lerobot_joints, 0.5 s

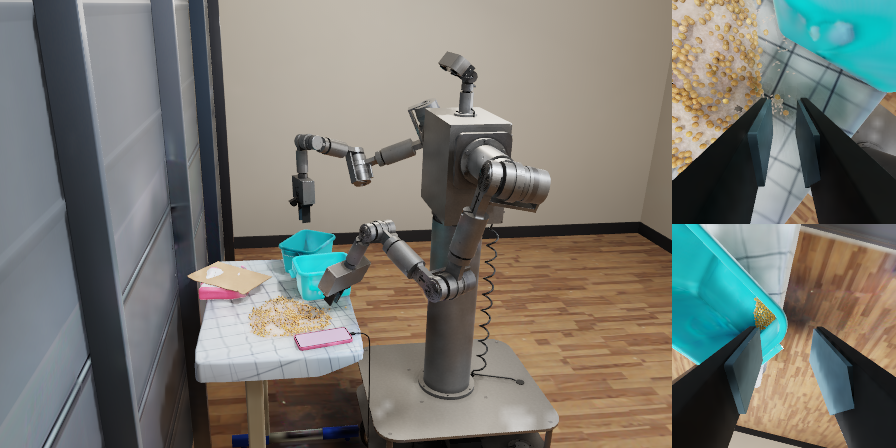R joints 155 -73 40 69 60 -106 -154, 464 -368 148, -2 10 -99, 22 -97 -10, 37. L joints -102 -100 147 -98 1 84 -9, 405 84 45, 32 -35 -88, -75 -66 -2, 17. Camera 553 1716 885, -9 -93 -34, -100 10 0
{"right_j1.pos": 155.4, "right_j2.pos": -72.6, "right_j3.pos": 40.3, "right_j4.pos": 68.8, "right_j5.pos": 60.4, "right_j6.pos": -105.8, "right_j7.pos": -154.0, "right_grip.pos": 45, "left_j1.pos": -101.6, "left_j2.pos": -99.9, "left_j3.pos": 147.1, "left_j4.pos": -97.6, "left_j5.pos": 1.0, "left_j6.pos": 84.3, "left_j7.pos": -8.9, "left_grip.pos": 21}

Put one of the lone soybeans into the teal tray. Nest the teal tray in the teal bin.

{"right_j1.pos": 155.3, "right_j2.pos": -72.9, "right_j3.pos": 40.2, "right_j4.pos": 69.1, "right_j5.pos": 60.3, "right_j6.pos": -105.8, "right_j7.pos": -153.7, "right_grip.pos": 45, "left_j1.pos": -101.0, "left_j2.pos": -100.4, "left_j3.pos": 147.3, "left_j4.pos": -92.4, "left_j5.pos": 2.8, "left_j6.pos": 78.8, "left_j7.pos": -11.0, "left_grip.pos": 19}
